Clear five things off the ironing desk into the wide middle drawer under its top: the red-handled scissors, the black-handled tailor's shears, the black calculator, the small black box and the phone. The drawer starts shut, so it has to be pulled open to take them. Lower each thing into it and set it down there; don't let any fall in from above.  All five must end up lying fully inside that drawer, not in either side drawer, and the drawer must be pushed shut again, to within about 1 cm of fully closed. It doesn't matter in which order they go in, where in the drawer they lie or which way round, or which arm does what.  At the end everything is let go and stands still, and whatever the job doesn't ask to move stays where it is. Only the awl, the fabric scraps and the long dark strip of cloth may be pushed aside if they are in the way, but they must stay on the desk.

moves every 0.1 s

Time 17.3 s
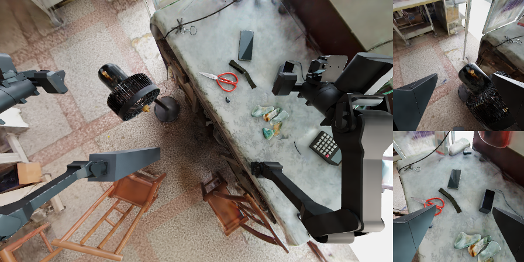C585 R582603304504566575600497498086 L380603307503564577600497499087

R499509513 L516502504500504500460
R496517526 L531504509500508500460
R494528542500501500500 L551505511501514501464
R493534552500502500500 L564506511501517501486
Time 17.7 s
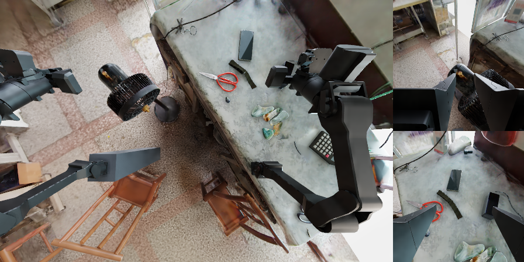C585 R580612316504566575600497497086 L396605310514564575599498484032

R492539558501503501500 L573509506501518501506
R491540559 L574510501501518500500
R489539560501502500500 L572515495501517500500
R488537560501502500500 L571518491502517500500
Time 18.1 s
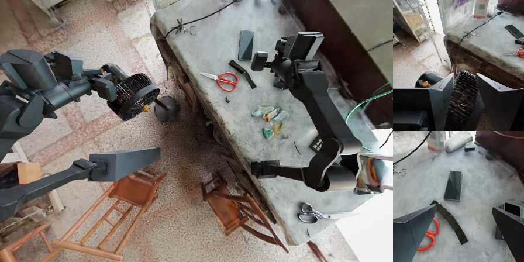C585 R577630339507566574600497494086 L425611309532563570592498460035

R487539559500503501500 L569522485502516500500
R486538559501503501500 L568526482502516500500
R486537556501503500500 L563532478502514499500
R486534554501503500500 L561536475502514498500
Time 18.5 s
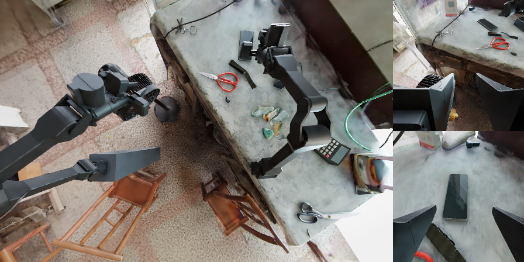C585 R572647362510566574599497490086 L452622300547561563581499441035

R489526540 L556541472502513498500
R492517529 L553544471502512498500
R496507515 L547548471502511498500
R499501505 L543552470502511498500
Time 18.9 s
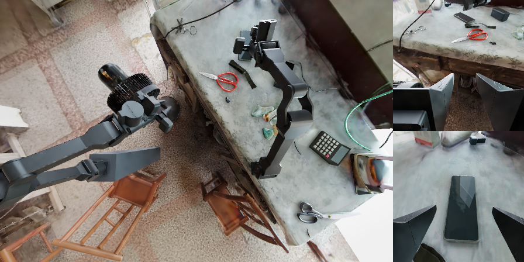C585 R569654371510566574599497489086 L472641288559558556569499428035

L539556470503510497500
L536559471503508497500
L531562473502507497500
L528563474502507496500
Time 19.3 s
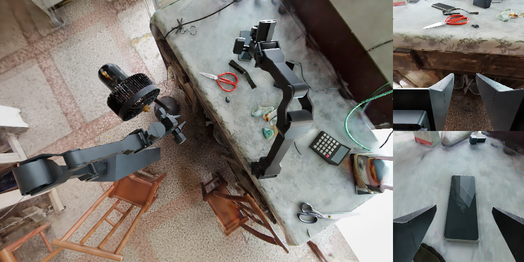C585 R569654371510567574599497489086 L485666276568554550560499420035

L524565475502507496500
L524565475502507496500
L522563475501506496500
L521560476501506496500
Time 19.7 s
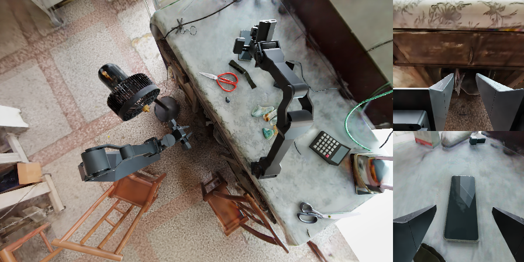C585 R569654371510566574599497489086 L494692266575550544552497415035

L516545481501504497500
L512531487501503498500
L506514495
L502504499
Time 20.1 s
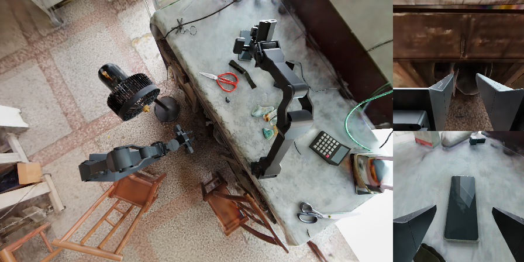C585 R569654371510566574599497489086 L497703261577548542549497413035

hold
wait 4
R501510508498501501500 L515504507
R501520515495501501500 L529508514500499499500
R501528519494501501500 L545514523
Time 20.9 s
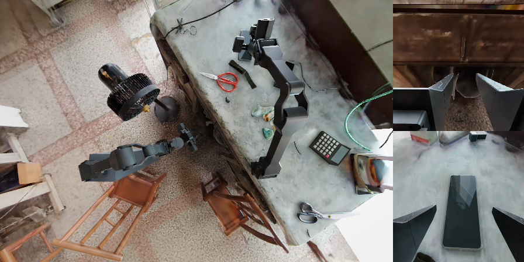C585 R570658375511569572599497488086 L505705265577547543550497413035

R502529520494500501500 L554518528501498499500
R501525516497500500500 L553516528
R501520513 L547513526
R501516509 L537507520
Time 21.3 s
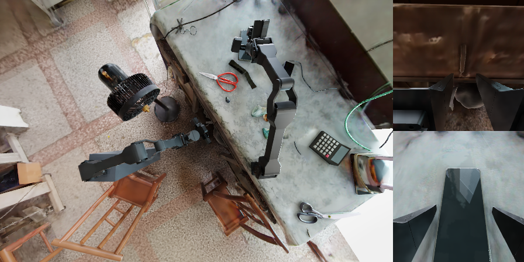C585 R570668381511572569599497487086 L525711275577546544551497414035

R500511508 L529503517
R500506504 L519502513
R500503501 L515501509
R500501500499500500460 L507501504
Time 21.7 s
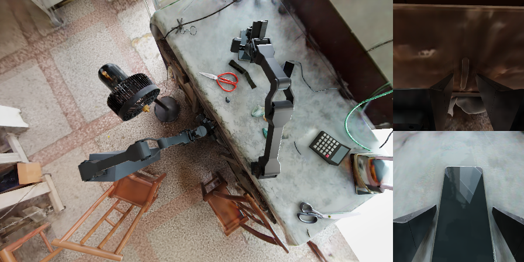C585 R570670383511572569599497487080 L533712280577546544551497414035

R500501500499500500460 L502501501
R499502499499500500460
R499502499500500500460
R500501500500500500460
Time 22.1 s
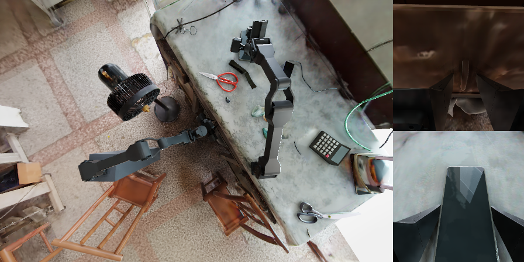C585 R570670383510572569599498488072 L533712280577546544551497414035

R500502500500500500460
L500501500500500499465
L500501500500500499465
L500501499500500500480
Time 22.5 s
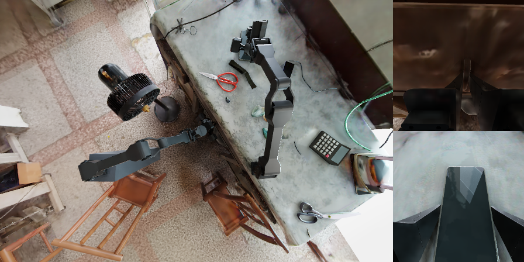C585 R570670383510572569599498488072 L533712281577545545552497414007

L501495500501500499494
L500499499500500500494
L500500499500500500494
hold
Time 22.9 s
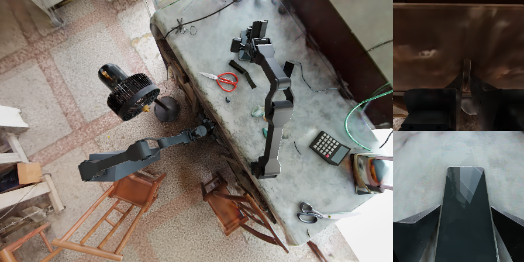C585 R570670383510572569599498488072 L533712281577546545551498414007

hold
R500490496
R501480493
R500467490 L490500494
R502456489 L481501488
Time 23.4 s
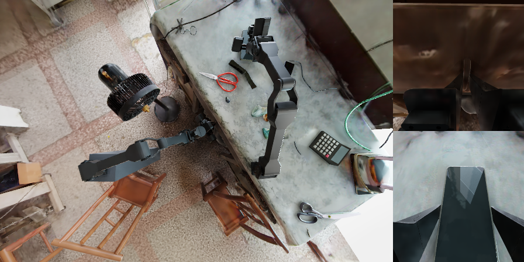C585 R570663379511573568599497488072 L530712279577546545551498414007

R500458491 L469503481499500501494
R501466493 L463503478
R500481497 L457504475
R500491499 L456504473499500502494
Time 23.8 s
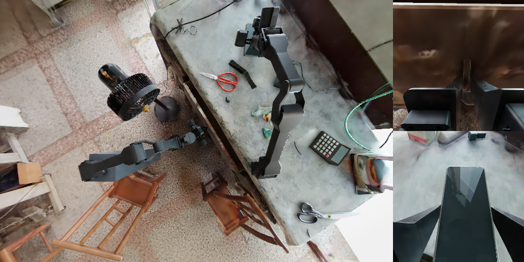C585 R571653377511573568599497488072 L515712271577546545551498414007

R500495501 L455503473
R501496501 L455503473498500502494
R500495501 L455503473498500503494
R500495501 L455504474497500504494
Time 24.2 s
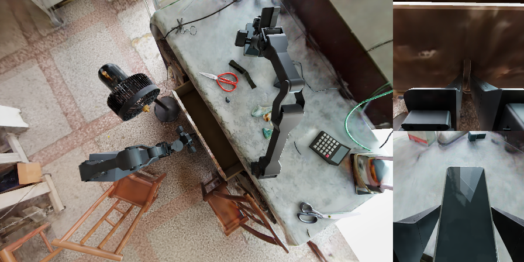C585 R571653377510572568599497488072 L498712260575549544551498414007

R500497501 L454504474497500504494
R500498500 L454504473497500504494
L458503476498500504494
L463503478498500503494
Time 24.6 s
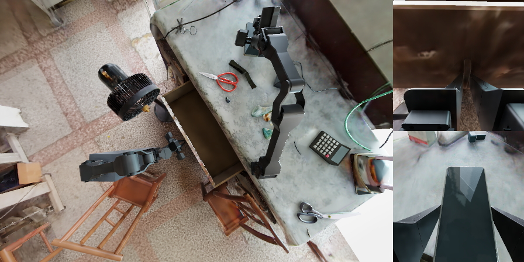C585 R571652377510572568599497488072 L482713251573553542551498414006

L472502484498500503494
L479502488
L489502494
L495502498
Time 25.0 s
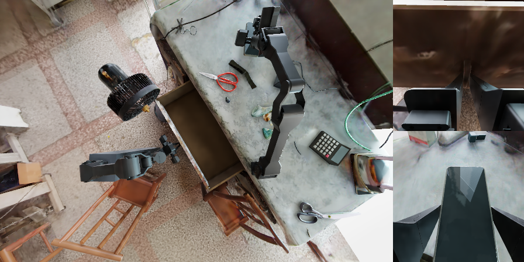C585 R571652377510572568599497488072 L475713247572555542551497414006

L498501500
L498502500
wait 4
R486499496498494499490
R471500490496489497490
R452500482494482495490
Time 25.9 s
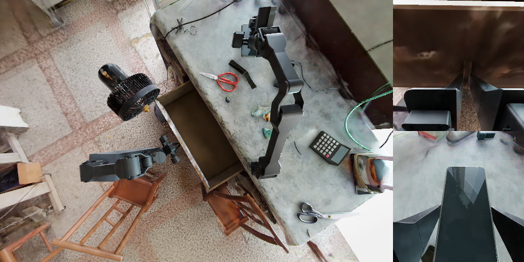C585 R563652375506574567600495497072 L475713247572555542551497414006

R440499476493477494490
R435499470493474494490
R435499467493473494490
R438499463493473495490
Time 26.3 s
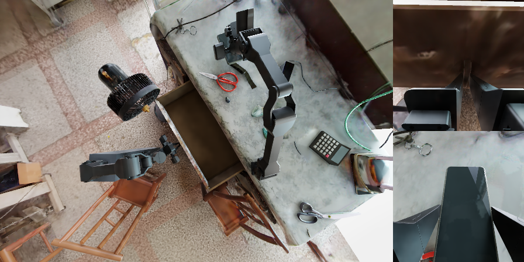C585 R538651364489581558594489533072 L475713247572555542551497414006

R440499461493473494490
R441499457494472495490
R444498455495472495490
R445499451495471495490
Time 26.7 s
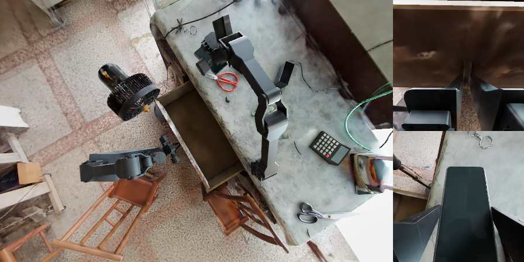C585 R514650347474586543573489567072 L475713247572555542551497414006

R448499449495471496490
R452498447495471496490
R453498445496471497490
R457498442496471497490
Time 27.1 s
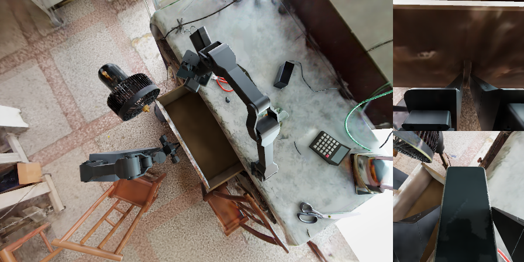C585 R495649327464590524540492591072 L475713247572555542551497414006

R460500440496470497490
R466511443496472498490
R471523448496475499490
R482541466497484500490
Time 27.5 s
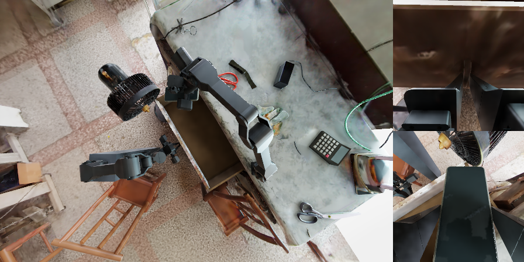C585 R481654305460591504504497600072 L475713247572555542551497414006

R490552482498492500490
R496557495
R498557500
R498557500
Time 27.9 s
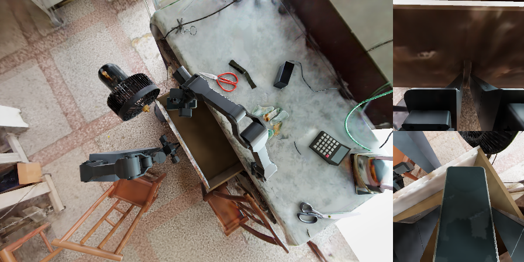C585 R479676303459591502500498600072 L475713247572555542551497414006

R499558501
R499558501
R499558501
R499557501
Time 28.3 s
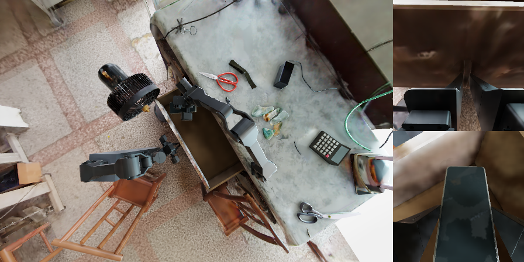C585 R479699303459591502500498600072 L475713247572555542551497414006

R499555500
R500546500
R500537501
R499528501
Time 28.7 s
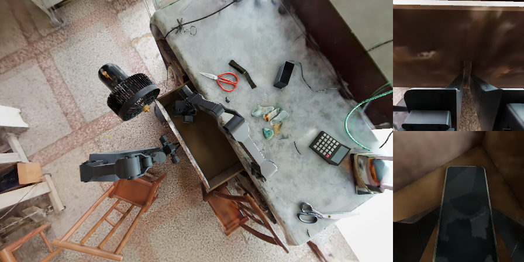C585 R479717303460591502500498600071 L475713247572555542551497414006

R499525501
R500520500
R501517500
R501510499
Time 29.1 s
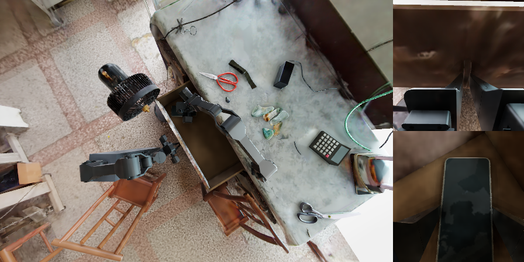C585 R479723303459591502500498600071 L475713247572555542551497414006

R501505499
R501502499500500499515
R501501499500499499515
R502502498500500499515
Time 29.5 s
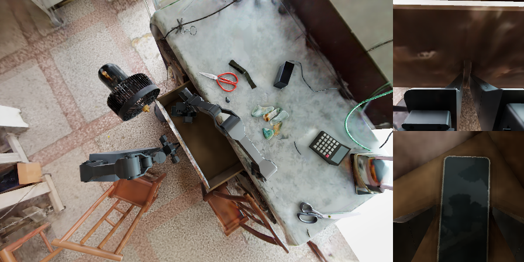C585 R479724303459591502500497600086 L475713247572555542551497414006

R502502499
R501502499
hold
hold
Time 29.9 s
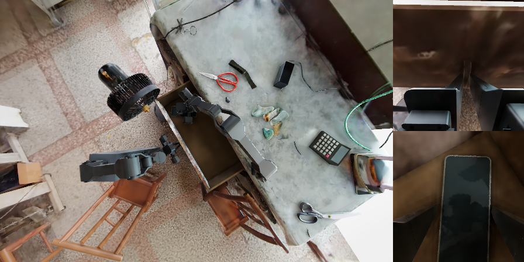C585 R479724303460591502499497600084 L475713247572555542551497414006

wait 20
R501483500
R501468500
R501447499
R501434498
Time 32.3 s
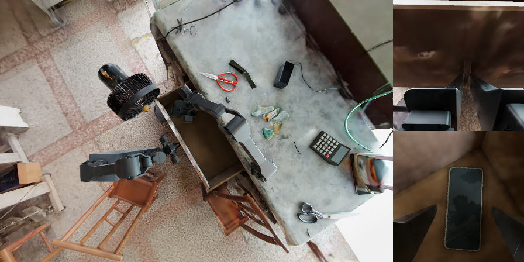C585 R479709303460592502499498600084 L475713247572555542551497414006

R501426498
R501425498
R502426498
R502425498
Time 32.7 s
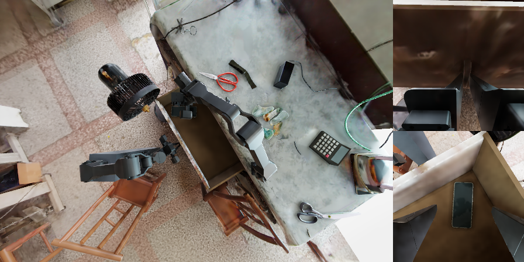C585 R479680303460592502500497600084 L475713247572555542551497414006

R509426502500501501500
R516429505500503500500
R536445514500508499491
R552459521500512499491
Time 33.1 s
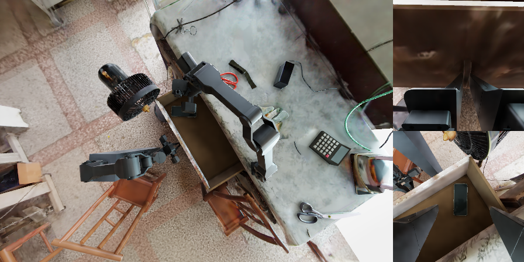C585 R488654306460592505507498600075 L475713247572555542551497414006

R565479524499514499500
R569491522499515499505
R571498518499516499500
R572500514499517499500
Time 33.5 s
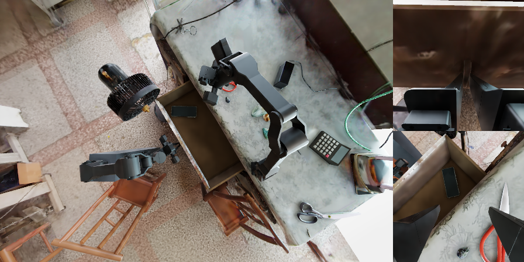C585 R516650314463592512529499596075 L475713247572555542551497414006

R573498508499518499500
R574499503499518499500
R574499497499518499500
R573499493499518499500
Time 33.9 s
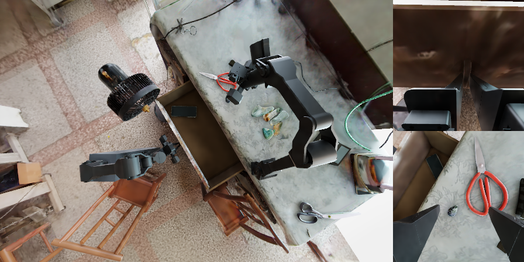C585 R546649314469593519552500585075 L475713247572555542551497414006

R572500487499519499500
R572500483499520499500
R571499479499521499500
R570499477498522499500
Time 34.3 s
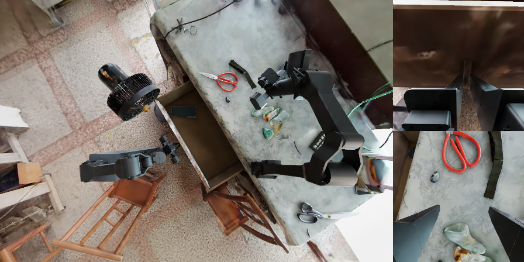C585 R575648306476594526574501567075 L475713247572555542551497414006

R569499474498523499500
R569498471498523500500
R567498468498524500500
R567498467498525500500
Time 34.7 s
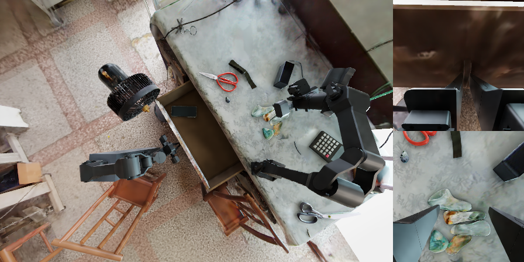C585 R602647294486595529592502539075 L475713247572555542551497414006

R564498466498525500500
R565498464498526500500
R563497461498526500500
R563496460498526501500
